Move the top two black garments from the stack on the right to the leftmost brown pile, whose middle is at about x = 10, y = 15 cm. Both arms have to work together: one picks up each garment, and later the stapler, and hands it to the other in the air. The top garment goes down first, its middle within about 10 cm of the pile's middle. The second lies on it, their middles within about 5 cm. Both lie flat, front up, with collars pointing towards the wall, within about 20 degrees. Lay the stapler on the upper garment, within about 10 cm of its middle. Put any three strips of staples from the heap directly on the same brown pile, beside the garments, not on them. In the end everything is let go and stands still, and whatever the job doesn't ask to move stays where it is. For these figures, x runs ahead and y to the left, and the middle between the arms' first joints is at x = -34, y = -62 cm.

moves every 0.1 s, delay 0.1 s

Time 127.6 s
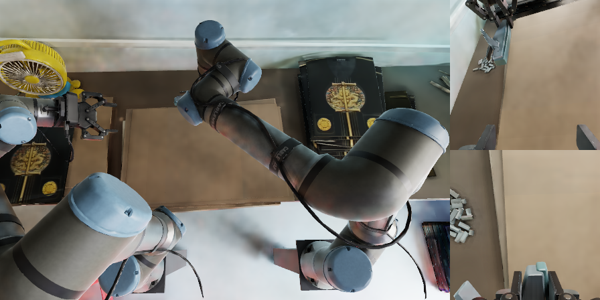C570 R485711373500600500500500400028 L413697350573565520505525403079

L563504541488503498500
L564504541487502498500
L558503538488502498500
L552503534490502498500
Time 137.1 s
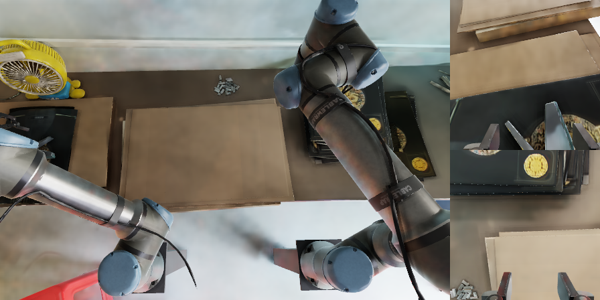C570 R552684363500600500501500400048 L322723341568573497485509402073

L571495523510515512500
L571496523510514512500
L571497523511515512500
L571497523511514512500
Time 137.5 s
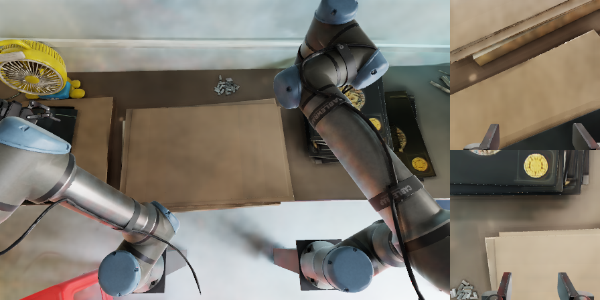C570 R552684363500600500501500400048 L348722349555583495466518408073

L571497524510514512500
L570497524510514512500
L570497524510514512500
L570498525510514512500
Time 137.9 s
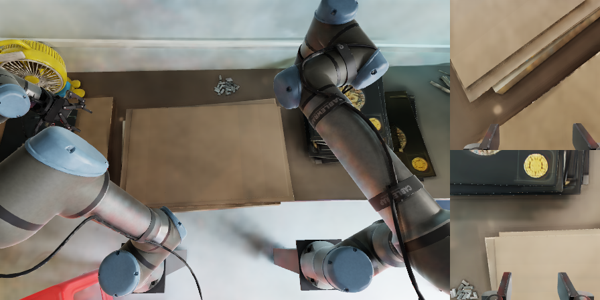C570 R552684363500600500501500400048 L373721358541591498447522418073

L570499526510513511500
L569500527509513511500
L568501528509513511500
L568502530509513511500
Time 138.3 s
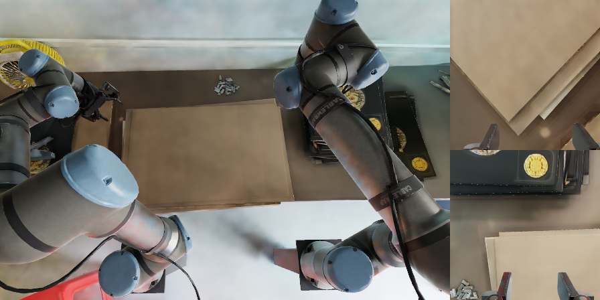C570 R552684363500600500501500400048 L398721368528596503431522431073

L568503531509512510500
L567504533509512509500
L567506533508511509500
L566506535508511509500
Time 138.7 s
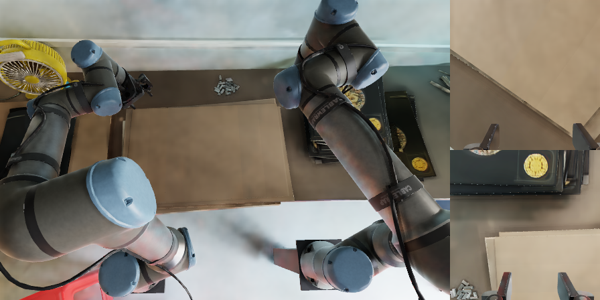C570 R552684363500600500501500400048 L422723380516598510419519445073

L566506536508511510500
L565506537508511510500
L565507537508511509500
L565507537508511509500
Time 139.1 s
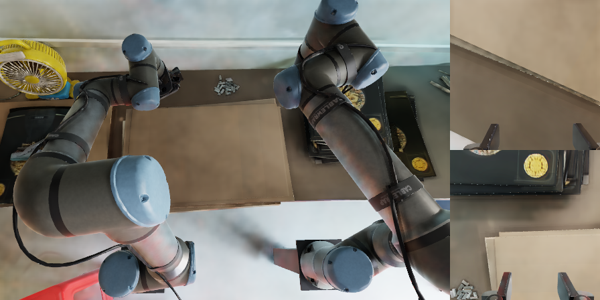C570 R552684363500600500501500400048 L446725393506598518410513459073

L565507537508511509500
L564508537507510509500
L562509537507510508500
L558515535506508506500
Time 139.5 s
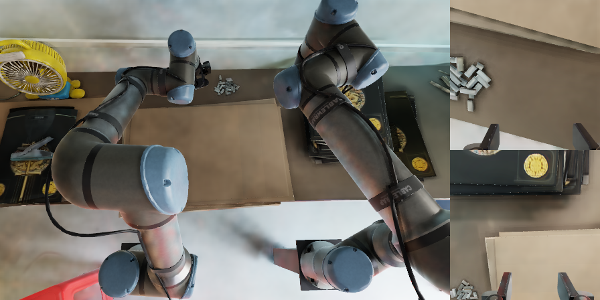C570 R552684363500600500501500400048 L468729407498596527404506472073

L554518533505507505500
L544522528503505504500
L536521524503504503500
L523517516
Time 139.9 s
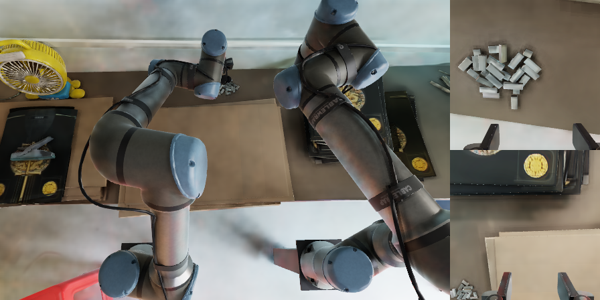C570 R552684363500600500501500400048 L486736418494595532402500481073

L516511511
L507505505
L504502502
hold
